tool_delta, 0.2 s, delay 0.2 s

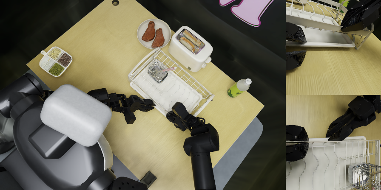R 138 1142 213, -41 82 40, 70 0 72, 3. L 58 1205 269, 82 58 2, -48 70 -53, 17. Camera 1228, 0 96 27, 100 0 0

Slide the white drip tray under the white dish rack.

R500500500500500500497 L506500503506502505498
